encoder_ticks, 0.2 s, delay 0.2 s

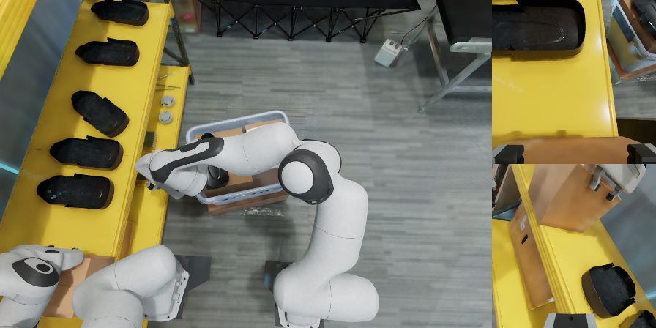R joints -2 54 62 -121 40 167 -121, 299 311 173, -36 75 -55, 39 66 64, 0. L joints 30 -33 70 -170 32 152 114, 63 562 187, 27 -1 -96, -4 -100 0, 70. Camera 72 -49 1120, 33 2 -94, 6 -100 0
2020,2663,2759,673,2504,3947,676,0,2393,1677,2840,110,2408,3773,3350,70

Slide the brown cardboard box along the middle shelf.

1964,2598,2742,613,2526,3947,716,0,2399,1660,2894,143,2436,3737,3392,70
